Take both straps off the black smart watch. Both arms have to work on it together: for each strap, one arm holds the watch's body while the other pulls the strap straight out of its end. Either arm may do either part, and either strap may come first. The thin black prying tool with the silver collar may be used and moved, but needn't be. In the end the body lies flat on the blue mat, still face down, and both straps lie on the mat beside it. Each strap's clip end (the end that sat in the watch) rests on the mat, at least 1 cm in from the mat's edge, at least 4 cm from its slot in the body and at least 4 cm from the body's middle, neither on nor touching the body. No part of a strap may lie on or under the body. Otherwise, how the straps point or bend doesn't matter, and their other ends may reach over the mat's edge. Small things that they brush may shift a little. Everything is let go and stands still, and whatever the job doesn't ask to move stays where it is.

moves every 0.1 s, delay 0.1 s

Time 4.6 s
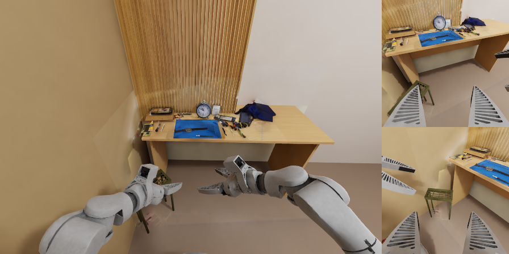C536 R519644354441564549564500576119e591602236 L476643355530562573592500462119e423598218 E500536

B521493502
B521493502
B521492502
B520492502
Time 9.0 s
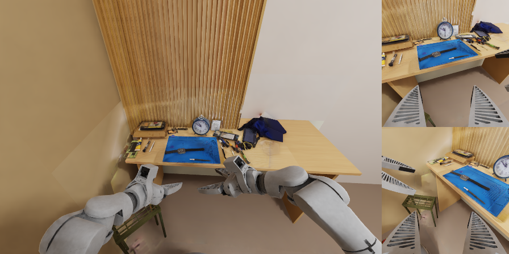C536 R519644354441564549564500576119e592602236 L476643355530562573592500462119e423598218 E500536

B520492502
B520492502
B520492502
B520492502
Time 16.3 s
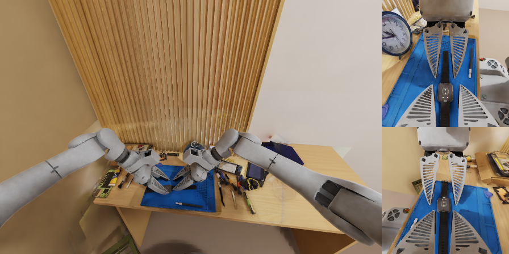C536 R483656356432573495491499600038e583590287 L474656355556583505509499400057e392564276 E500536

R497499498
R498500498
R498500498
R498499498
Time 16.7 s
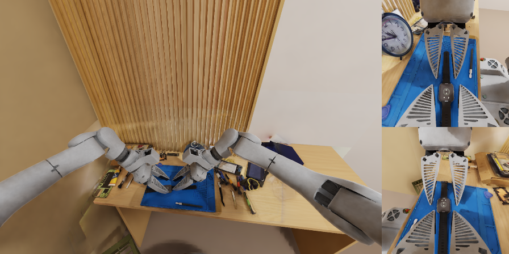C536 R483656356432573495491499600038e583590288 L475656356556583505509500400057e392564277 E500536

R499500499
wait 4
R500503500 L501504499
R500507499499501500500 L501508499
R499509500 L500510500
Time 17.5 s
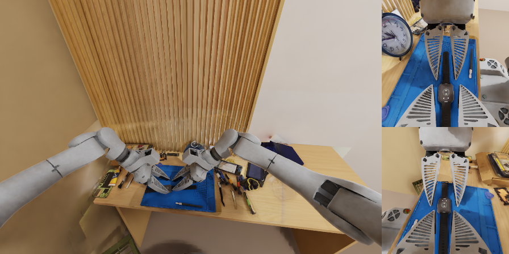C536 R482657356432573494491499600038e583590288 L475656355556583504509499400057e392564277 E500536

R499510500 L499511501e498494503
R500508500e504497503 L499508501e497491504
R501506500e505496503 L496501505
R504502505 L498500504
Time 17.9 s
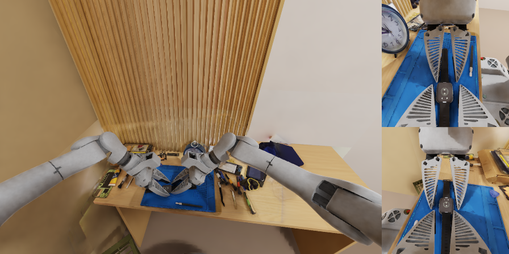C536 R481660354432573493491501600038e583590288 L475660355556583504509499400057e392563278 E500536

R502501504 L500501501
R502501502
R501500502 Le498495501
R501500501500500500471 L501500501501500500472e498495501
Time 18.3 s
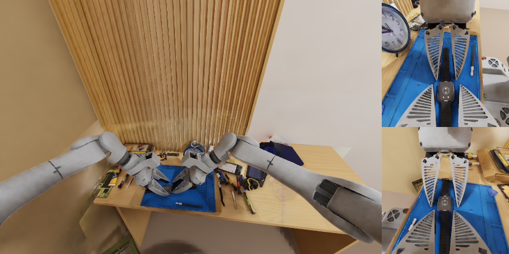C536 R482660355432573494491500600038e583590288 L475661355556583504509499400057e392562278 E500536

R501500501500500500471 L499498503502500500472
R501500501500500500488 L500500500501500500488
R501501500500500500492 L500500500500500500494
R501501500500500500492 L500500500500500500494
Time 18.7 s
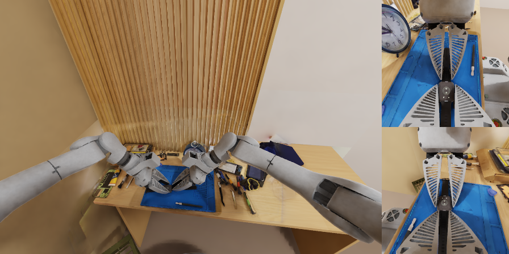C536 R482660355432573494491500600018e583590288 L475661356556583505509500400036e392562278 E500536

R500500500500500500492 L500500500500500500494
R502500500 L500500499500500500504
R503501500
R505501501
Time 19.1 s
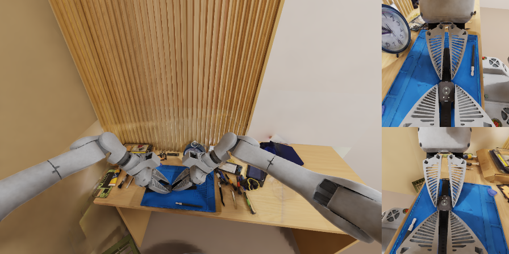C536 R482660355432573494491500600018e584590288 L475661356556583505509500400036e392561278 E500536

R508501501e509495502
R513499502e513494502
R519497505 L499500502e498492504
R521497505 L498501502e498491504
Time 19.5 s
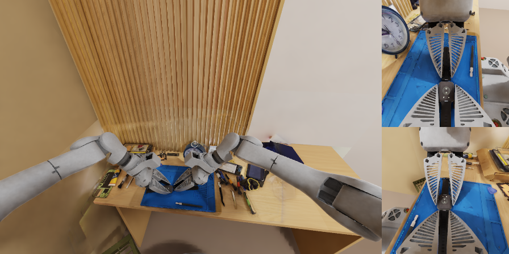C536 R485660355432573494491500600018e587588288 L475661355556583505508500400036e392561279 E500536

R519495504 L499499502
R517497505
R515501503 L501501498
R510501503
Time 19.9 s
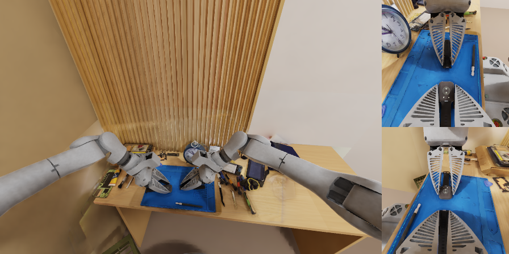C536 R493660356432573494491500600018e591587288 L475661356556583506509501400036e391559279 E500536

R506501503e507495502
R502499502e506495503
R503498504
R501498502
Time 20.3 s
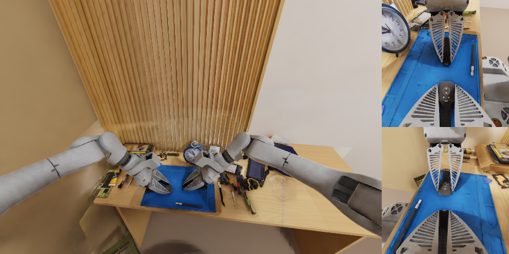C536 R495661356432573494491500600018e593586288 L475661355556583505509500400036e391559280 E500536

hold
hold
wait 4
R499500500500500500514 L500500500500500500515
R499500500500500500513 L500500500500500500515
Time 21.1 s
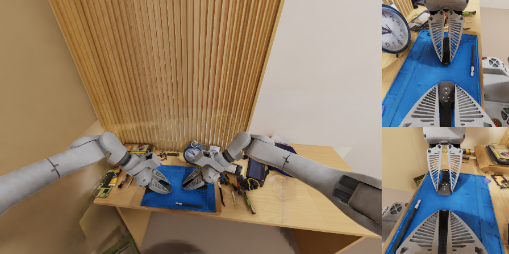C536 R495660357432573494491500600019e593586288 L475661355556583505509500400037e391559280 E500536

R500500500500500500510 L500500500500500500510
hold
hold
hold
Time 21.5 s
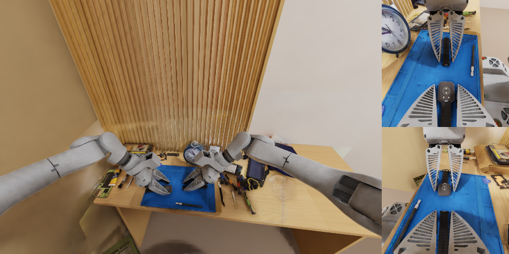C536 R495660357432573494491500600029e593586288 L475661355556583505509500400048e391559280 E500536

hold
R498497500 L499497500
R496493500 L498494500
R486490500 L493490500
R477488499500501500500 L489488499
R467491498500501500528 L484491498499501500500
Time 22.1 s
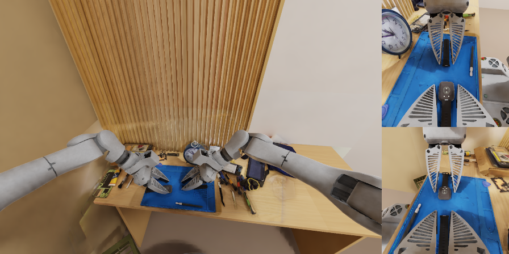C536 R491658356432573494492500600029e592586289 L474658356556583506509501400048e390557279 E500536

R463495496500501500528 L483495498
R465498497500501500515 L484498500500501500492e496488500
R469500498 L486501499500501500492e496489501
R479501500 L487499503501500501495
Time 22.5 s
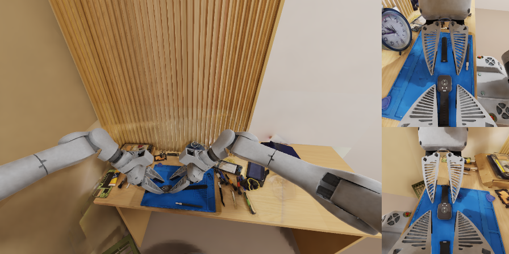C536 R478656355431573495493501600056e585587291 L468656354556583503507499400043e389554278 E500536

R488501501 L492500502
R496502502 L497500500
R499502502
R501502502
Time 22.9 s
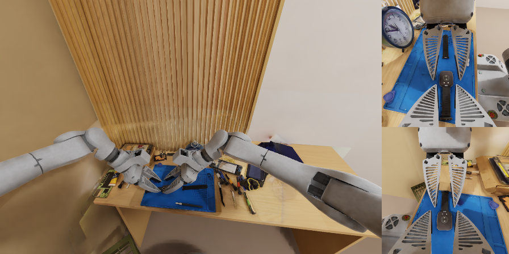C536 R473656354431572495493501600056e582587292 L465656355556583504507500400040e388552278 E500536

R502501502
R502501502
R502501502
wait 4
R500504499 L500504500
R501508499 L500508501
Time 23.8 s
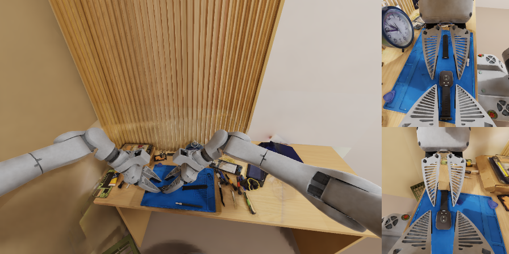C536 R473656355432573495493500600056e581587292 L465656355556583504507500400040e388552278 E500536

R500511499 L500510500
R499511498 L500511500
R498508498 L500509500
R498505498 L500506500
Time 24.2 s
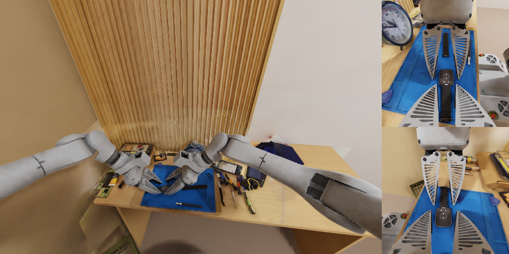C536 R474660355432573495493500600056e581588291 L465659355556583504507500400040e389554278 E500536

R498503499 L499504500
R499502499 L499504500e501496505
R499501498 L499503500e500495505
R500500500 L500500500 B500500500
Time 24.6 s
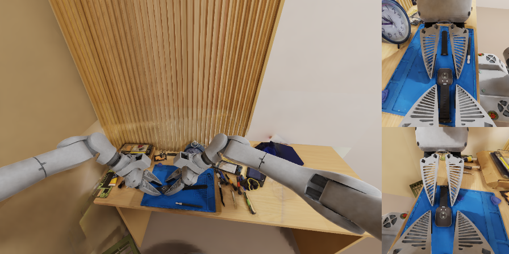C536 R474661355432573495493500600056e581588291 L466661354556583503507499400040e389554279 E500536

L500500500500500500500
hold
hold
hold
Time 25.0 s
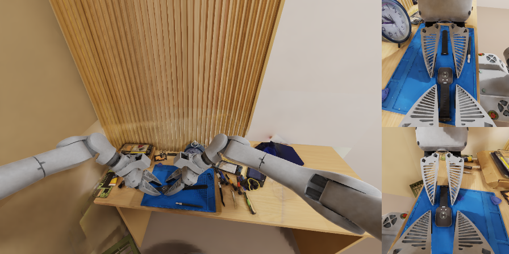C536 R474661355432573495493500600056e581588291 L465661354556583504507500400040e389553279 E500536

hold
R499500499 L502499501
R498500499 L502498503501501500500
R498500499 L500499503
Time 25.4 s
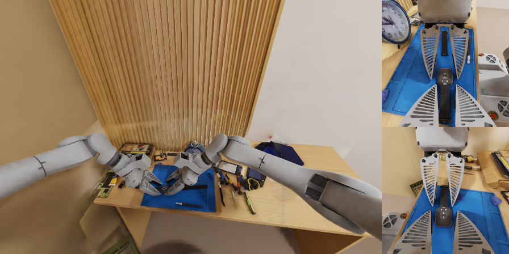C536 R474661355432573495493500600056e581588291 L466661354556583503507500400040e389553279 E500536

hold
R499500499500500500473 L499501501500500501470
R499500499500500500473 L499501500500500501470
R500501499500500500488 L498501500500500501487
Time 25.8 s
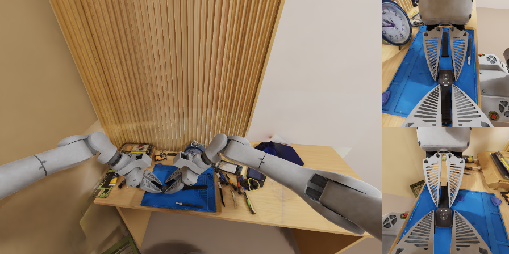C536 R473661355432573495493500600038e581588291 L466660355556583504506500400021e389553280 E500536

R500501500500500500494 L499501500500500500492
R500501500500500500494 L499501500500500500492
R500501500500500500494 L499501500500500500492
R500500500500500500504 L498501500
L497501499
L494500499
